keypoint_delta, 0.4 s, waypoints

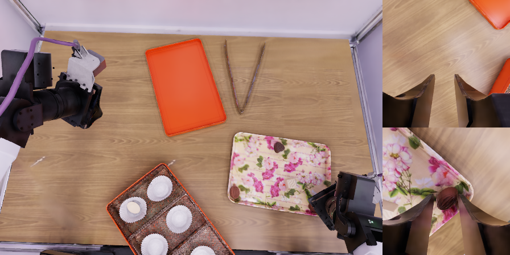R 366 726 -7, 36 91 22, 54 -1 -84, 36. L -235 555 217, 29 82 49, 86 1 -51, 29. Camera 752, 0 96 29, 100 0 0

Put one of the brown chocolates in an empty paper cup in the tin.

R498505502504499497497499503 L500500500496500502504500498
